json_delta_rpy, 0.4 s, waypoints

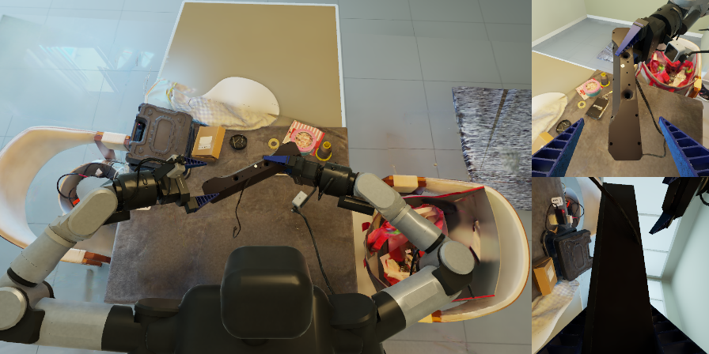R 439 -35 417, 28 95 -17, -7 19 98, 56. L 373 126 460, 34 -83 -44, -92 -38 0, 96. Camera 37 -23 1312, 37 0 -93, -1 -100 0

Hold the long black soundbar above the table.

{"right": {"position": {"x": -0.2, "y": 0.0, "z": -0.2}, "rotation": {"roll": 0.0, "pitch": -0.1, "yaw": 0.0}, "grip": 0.15}, "left": {"position": {"x": 3.5, "y": -16.6, "z": -18.6}, "rotation": {"roll": 0.7, "pitch": 0.2, "yaw": 0.0}, "grip": 0.81}}
